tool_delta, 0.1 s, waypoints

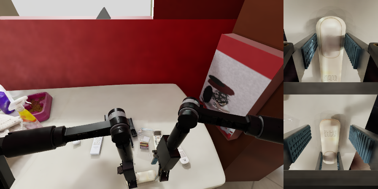R 62 661 255, -22 97 -4, 17 0 -98, 60. L -42 702 238, 6 100 0, -17 1 99, 43. Base. Camera 730, 0 64 77, 100 0 0

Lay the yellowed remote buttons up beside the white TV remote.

R504488443502484501502 L504502467501491501457 B500500499
